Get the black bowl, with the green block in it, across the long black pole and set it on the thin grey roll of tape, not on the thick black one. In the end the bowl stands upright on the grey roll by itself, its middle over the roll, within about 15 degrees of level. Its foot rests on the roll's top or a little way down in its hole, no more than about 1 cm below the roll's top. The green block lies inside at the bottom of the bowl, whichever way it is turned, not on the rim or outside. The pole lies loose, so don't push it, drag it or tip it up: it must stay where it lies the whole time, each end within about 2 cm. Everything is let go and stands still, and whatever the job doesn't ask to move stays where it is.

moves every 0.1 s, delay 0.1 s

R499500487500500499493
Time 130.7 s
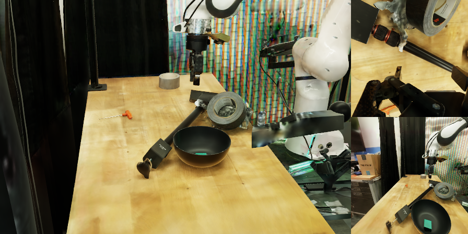C524 R515614571496598481508482402081e630507570

R499499474499499499493
R498499462499499498487
R498500454499500498493
R498501452498501497487
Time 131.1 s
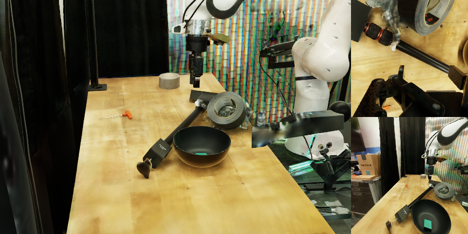C524 R515614565497598481510481402070e630507570

R498501452498501497493
R497502453498501498487
R496503454498501498493
R495502467499501499495
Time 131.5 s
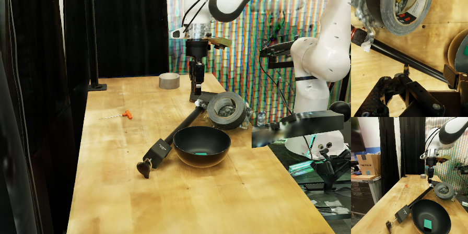C524 R516615551500598480511480403055e628507569

R494502470499502499494
R493502473499502499494
R493502472499502499493
R493501478
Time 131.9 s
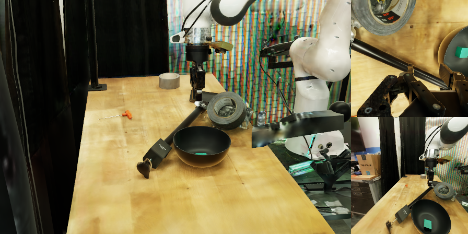C524 R516616543502598479511479403046e627506568

R493502480
R493501482
R493501483
R493501483
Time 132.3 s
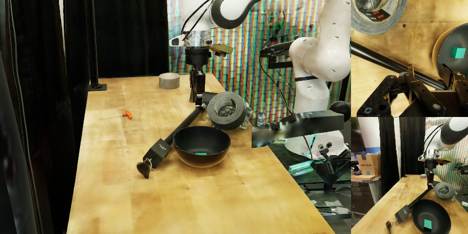C524 R516618538503598480511479403046e625506567

R493501484
R493501485
R494500485
R494500487
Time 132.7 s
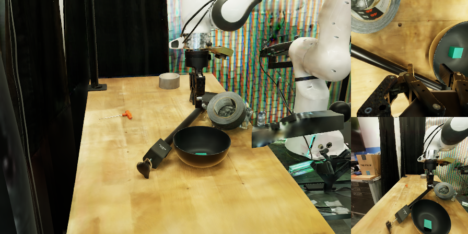C524 R516619535503598480511479403046e623506567

R494499489
R494498492
R494498493
R494498494
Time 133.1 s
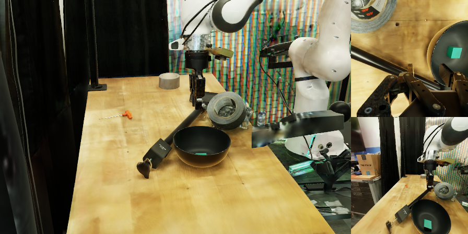C524 R515619534503598480511479403046e623506567

R495498494
R497499496
R499500498
hold
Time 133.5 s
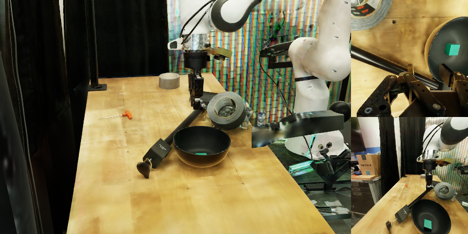C524 R514618532502598479509479403046e622506566

hold
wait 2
R505507494500500500494
R509515488500500500494
R509526487500500500491
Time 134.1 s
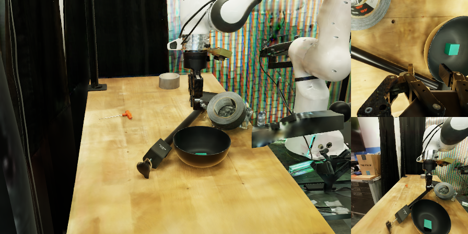C524 R514619531502598479509479403043e621506566

R509532489
R507532493
R505528496
R504523497
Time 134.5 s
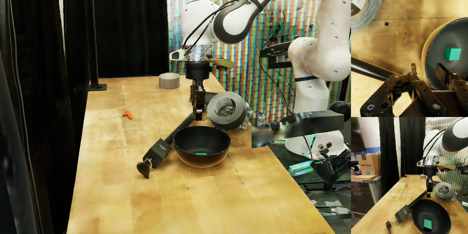C524 R516626528502598479508479403036e618506565

R503518498
R503515499
R504513499
R504512500
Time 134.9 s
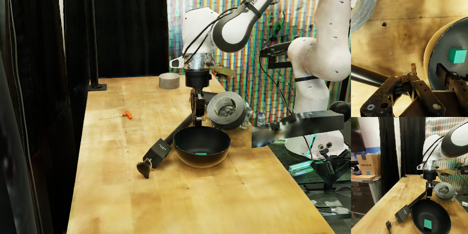C524 R516632527502598479507479403036e614506563

R504512500
R504512500501497501500
R504509500501497501464
R504506501500497501464
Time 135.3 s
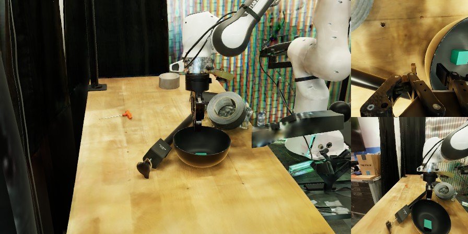C524 R516634526502598479507479402035e612506563

R504504501500497501466
R504503502500497501476
R504502502500497501485
R504502502500497501495
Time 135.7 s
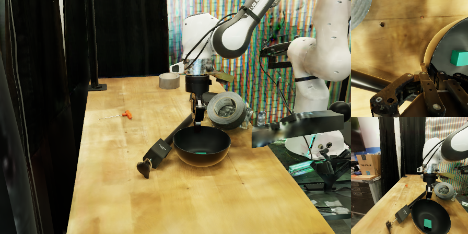C524 R516635526502598480507480402005e612506562

R503501502
R504501502
R504501502
R504501502
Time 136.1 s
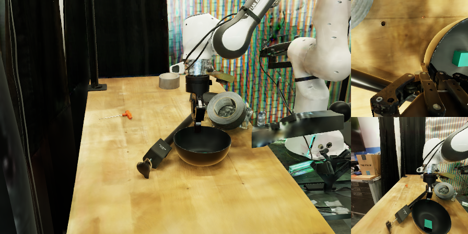C524 R516635526502598480509480403004e612506562

R504501502
R504501502
R503501502
R503501501
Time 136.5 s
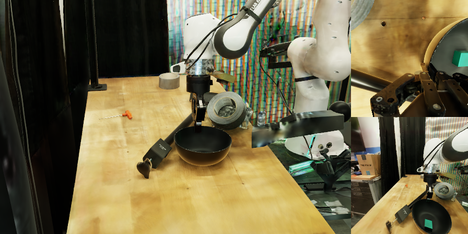C524 R516635526501598480510480403004e612506563

R502501501
R502501501
R502501501
R502501501
R502501501
R501501501
R501501501
R501484501
R501467501
R500445506
R495424510
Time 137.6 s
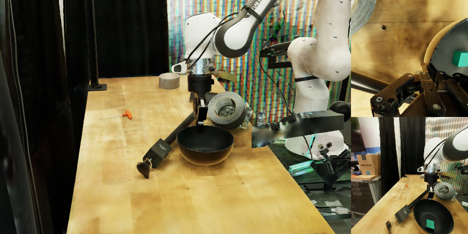C524 R518634526503598480511479403004e615506563

R492433510
R492450508500503501496
R494471505501503500496
R493485504501503500496
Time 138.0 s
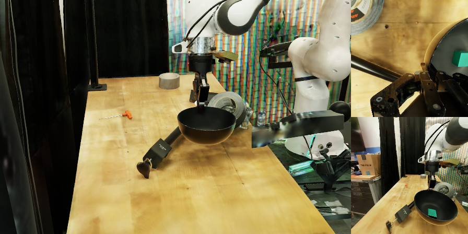C524 R518619528502598478512478403004e624506566

R492489503502503500496
R491489503502503500496
R492490502501503500496
R493491501
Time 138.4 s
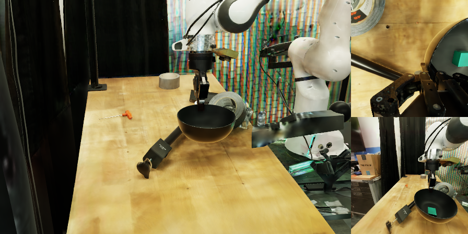C524 R518618528502598479511479403004e625506567

R496495500
R498498500
hold
R500502500
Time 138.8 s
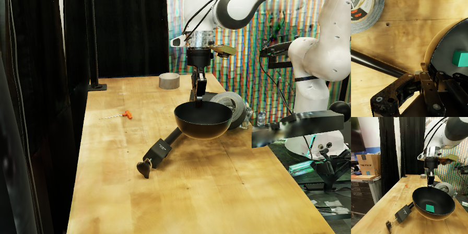C524 R516615529502598479509479403004e625506567

R500502500
R500502500
R500502500
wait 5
R499490510
R499479520
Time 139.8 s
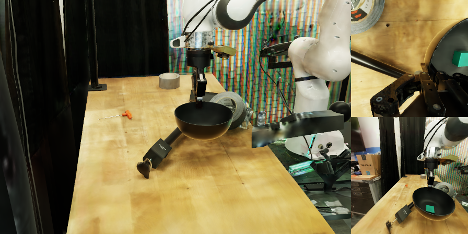C524 R516616529502598480509479403004e625506567

R499474532500503500496
R501471539499504500496
R503476544499505501496
R504481546499506501496
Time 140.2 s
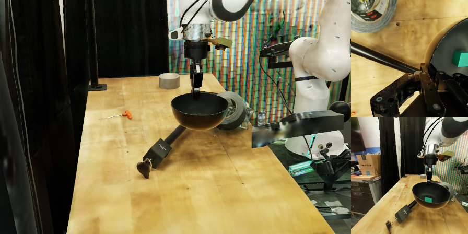C524 R515611538502598480505480402004e627506568

R504486546499506501496
R505491546499506501496
R504494546499507501496
R504496545500507501496
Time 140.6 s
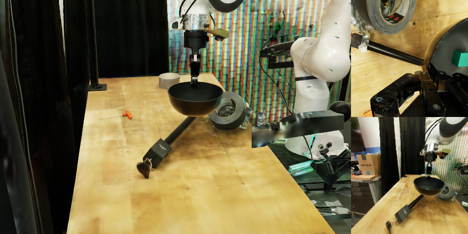C524 R514607553500598480496480402004e630507569

R505497545500508501496
R505497545499508500496
R504497545499508501496
R504496545499509501496
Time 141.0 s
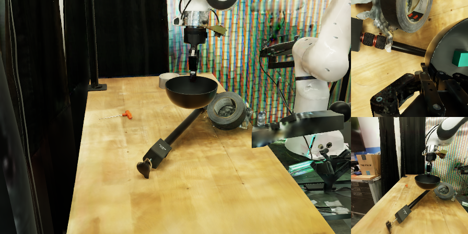C524 R514607567498598480485480403004e631507570

R502496546499509501496
R501496545499509501496
R500496545500510501496
R499498546500510500496
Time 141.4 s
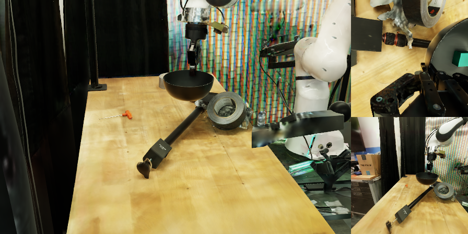C524 R515607582495598480474480406004e632507570

R498499545500511500496
R497500546500511500496
R496500547500512500496
R495500547500512500496
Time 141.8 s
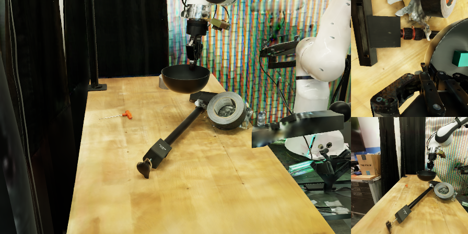C524 R515606596492598481463479410004e630507570

R494500548500513500496
R493500548501513500496
R492500547501514500496
R492500548501514500496
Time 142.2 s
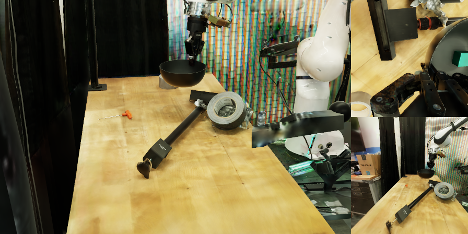C524 R516606611490598482452479415004e626507571

R491501548500514500496
R490501548500514500496
R490501548500514501496
R488501548500514501496
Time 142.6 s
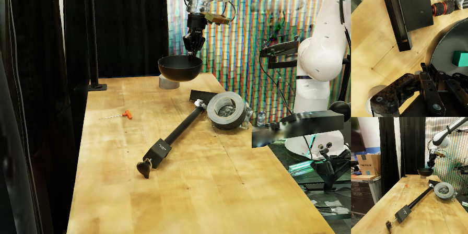C524 R516606626489598484441481422004e621506573

R488500547499514502496
R487500547499513502496
R487500548499513502496
R487501548499512502496
